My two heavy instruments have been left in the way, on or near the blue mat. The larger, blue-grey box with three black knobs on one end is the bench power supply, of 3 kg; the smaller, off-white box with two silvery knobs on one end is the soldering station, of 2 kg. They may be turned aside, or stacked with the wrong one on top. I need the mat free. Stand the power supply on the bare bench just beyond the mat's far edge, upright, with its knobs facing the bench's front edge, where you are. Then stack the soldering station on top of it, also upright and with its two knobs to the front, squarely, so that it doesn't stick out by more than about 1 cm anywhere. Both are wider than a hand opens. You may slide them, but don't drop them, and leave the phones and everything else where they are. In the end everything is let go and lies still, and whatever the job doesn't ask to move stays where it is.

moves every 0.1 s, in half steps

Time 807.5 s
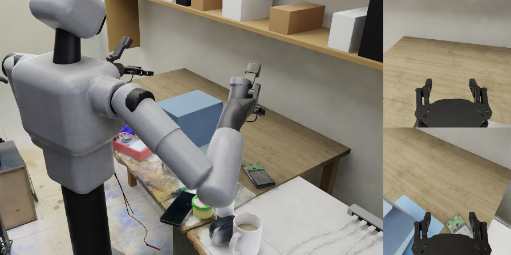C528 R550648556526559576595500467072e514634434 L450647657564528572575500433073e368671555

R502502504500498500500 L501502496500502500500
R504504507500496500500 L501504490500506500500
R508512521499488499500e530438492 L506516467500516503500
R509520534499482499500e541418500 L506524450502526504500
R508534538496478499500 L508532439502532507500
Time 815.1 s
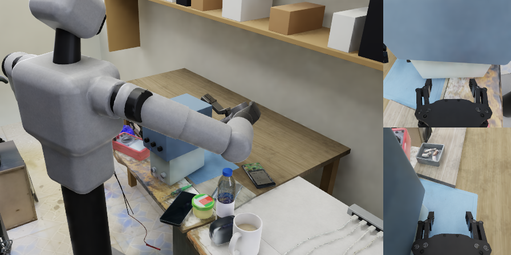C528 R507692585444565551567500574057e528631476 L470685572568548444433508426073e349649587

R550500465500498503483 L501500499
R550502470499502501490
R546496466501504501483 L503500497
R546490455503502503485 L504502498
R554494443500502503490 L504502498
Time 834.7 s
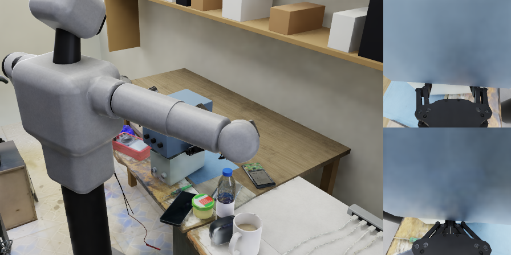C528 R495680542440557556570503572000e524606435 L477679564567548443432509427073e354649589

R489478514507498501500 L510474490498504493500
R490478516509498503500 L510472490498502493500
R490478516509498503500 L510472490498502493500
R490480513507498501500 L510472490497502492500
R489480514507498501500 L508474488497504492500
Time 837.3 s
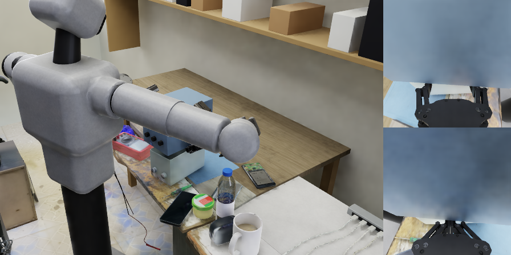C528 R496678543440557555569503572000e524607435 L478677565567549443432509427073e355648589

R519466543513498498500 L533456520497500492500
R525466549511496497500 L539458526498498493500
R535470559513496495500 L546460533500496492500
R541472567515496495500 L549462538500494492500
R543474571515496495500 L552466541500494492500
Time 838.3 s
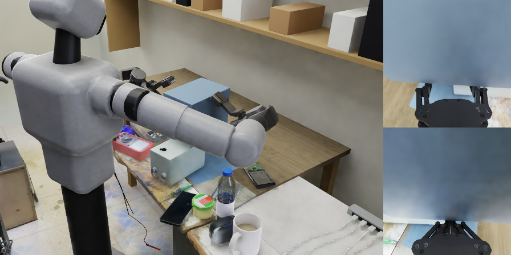C528 R514676564441556559565490575000e529620453 L494675583572548451440508420073e369647592

R528468554514498497500 L539466526500496492500
R534472563514496497500 L545468531500494492500
R528470554513500498500 L539466523500494492500
R527468556513500498500 L540464524500496492500
R536470564513498498500 L546464533501494493500
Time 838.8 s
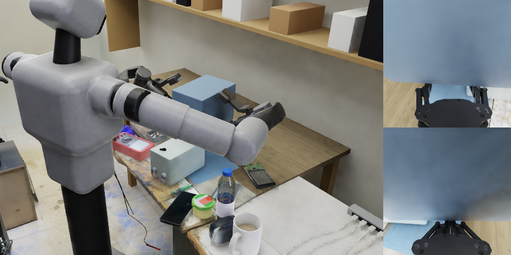C528 R522676573442555560564485575000e530624462 L500675591575548455445509417073e375645593

R525468555511498500500 L539464526501496493500
R525468555513500501500 L539464523500496492500
R534470563514498500500 L546466530500494492500
R537472568516500498500 L550468534500492492500
R534472563516502498500 L547468531500494492500
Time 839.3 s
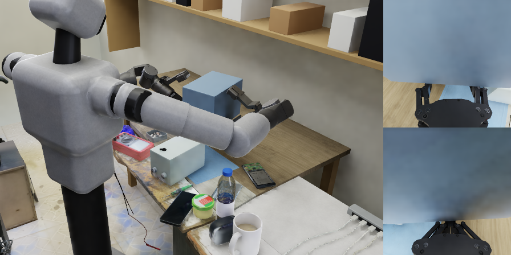C528 R531677584443553563564480575000e530627476 L508675600578549461451509413073e383643593

R524482553514504500500 L539476520501496493500
R518490545514506500500 L536482515501498493500
R509502534513506498500 L527496506501500493500
R502512527513508498500 L521506501
R496520521513506501500 L518516495501502496500
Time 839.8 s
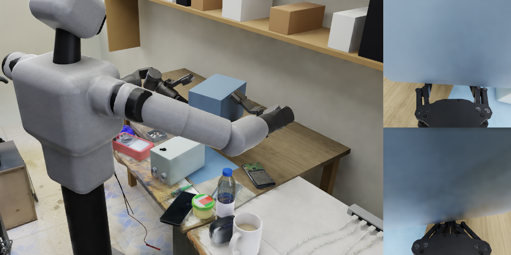C528 R536683590448551569568475569000e528630481 L512681605579550464453510412073e388642592

R493524519511504503500e494508506 L515522493
R492524520510504501500e495508511 L515522493501502496500
R493524519508502500500 L515522493
R493522519510500501500 L517522491501502496500
R493522519507500501500 L517518491
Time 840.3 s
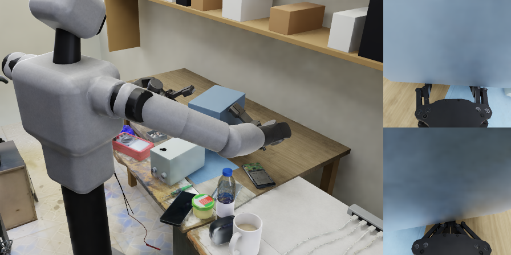C528 R536695590450549571569473567000e526633483 L512694605577552464453510413073e392644590

R493508519506500503500 L517502491
R495500520507500501500 L518494492
R495498520509500503500 L518494492500502494500
R493498519507500501500 L518496492
R493494519507498501500 L518490492
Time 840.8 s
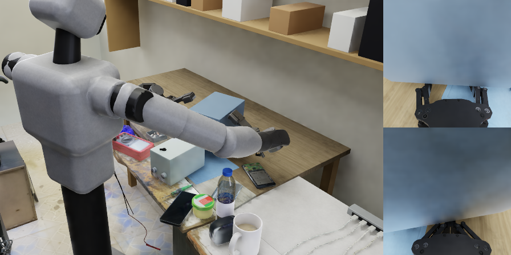C528 R536702590450549571570474567000e524636487 L512700605577553464452510413073e394644588

R495490520508498500500 L520484491500502494500
R495490520507500501500 L521482492501502493500
R495488523507500501500 L521482492500502492500
R493486521507500501500 L520478494500502492500
R493482521507500501500 L520476494498502493500
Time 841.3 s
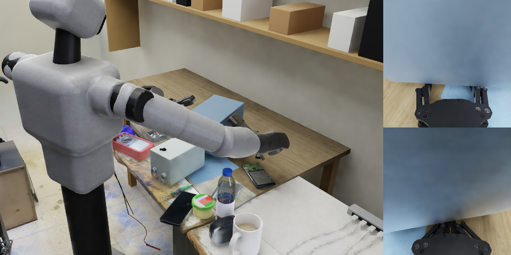C528 R536704590451550571570474567000e522637489 L512703605576554464453510412073e396644587

R495482520509498503500 L521474492500502492500
R495480520509498503500 L521470492500502492500
R495476520507500501500 L521466492500502492500
R495472523508500500500 L521468492500500492500
R493474521508500500500 L521468492500502492500
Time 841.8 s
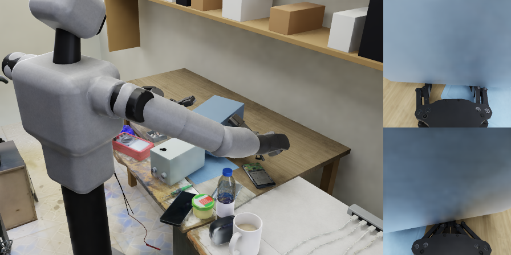C528 R536705590451549572570473566000e522637490 L512704605576554465453510412073e396644587

R492476520507498501500 L520468491500502492500
R492476520507498501500 L520468491498502493500
R493474521509500503500 L521466492500502492500
R493472521509500503500 L520468494500502492500
R493472521509500503500 L521468492500502492500
R493472521509498503500 L521468492500502492500
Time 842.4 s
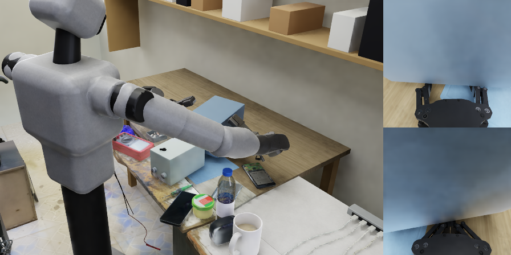C528 R536706590450550571570474567000e522637490 L512704604576554465453510413073e396645587

R493472521509498503500 L520468494500502492500
R495472523508500500500 L520466494500502492500
R494470524508500500500 L520468494500502492500
R492472523507500501500 L520468494498502493500
R493474521509498503500 L521466492498502493500
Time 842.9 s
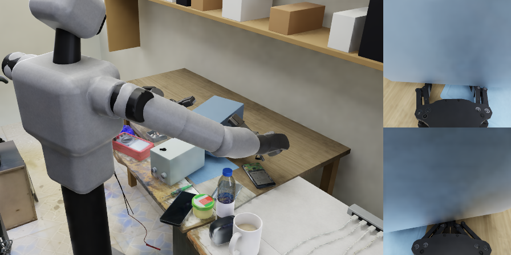C528 R536705590450550571570474567000e522637490 L511704605576554465453509412073e396644587

R493474521510498501500 L522466491500502492500
R496474521507500501500 L524464492498502490500
R495472523507500501500 L521464492498502490500
R493474521507500501500 L521466492500502492500
R493474521508500500500 L522464491500502492500
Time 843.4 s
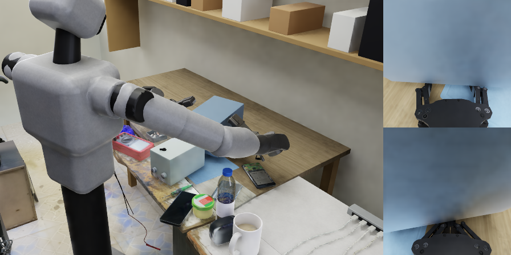C528 R536705590451550571570474566000e522637490 L511704605576554465453510412073e396644587

R493474521508498500500 L522464491500502492500
R492476520507498501500 L520466491498502490500
R492474520509498503500 L520466491498502490500
R491474521509498503500 L520468494500502492500
R492472523509500503500 L521466492500502492500
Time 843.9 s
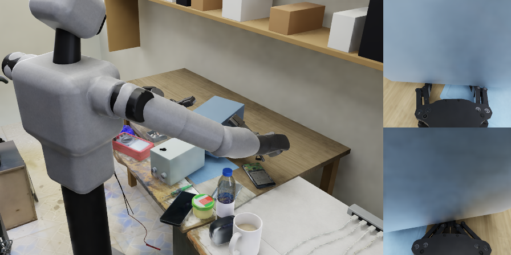C528 R536706590450550571570474567000e522637490 L512704604576554465453510412073e396645587

R492472523507500501500 L521466492500502492500
R492472523507498501500 L520466494500502492500
R492474523510498501500 L521466492500502492500
R492474523510498501500 L521466492500502492500
R492474523509500503500 L521466492500502492500
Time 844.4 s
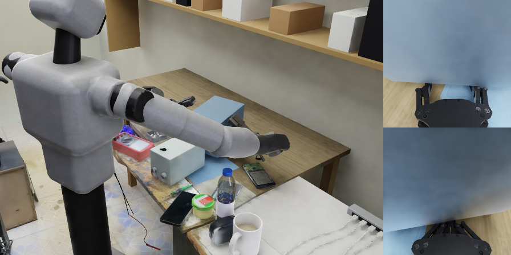C528 R536706590450550571569473567000e522637490 L512704604576554465453510412073e396645587

R492474523507500501500 L521466492500502492500
R492472523507500501500 L521466492500502492500
R492472523509498503500 L521466492500502492500
R491474521509498503500 L521466492500502492500
R492472523509500503500 L521466492500502492500
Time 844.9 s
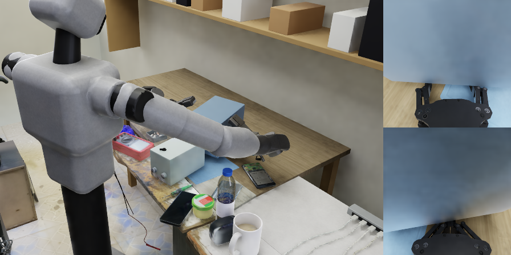C528 R536706590450550571570474567000e522637491 L512704604576554465453510412073e396645587

R492472523510500501500 L520466494500502492500
R492472523508498500500 L521466492498502490500
R492472523507498501500 L521466492498502490500
R493472521507498501500 L521466492500502492500
R498474520508500500500 L521468492498502493500
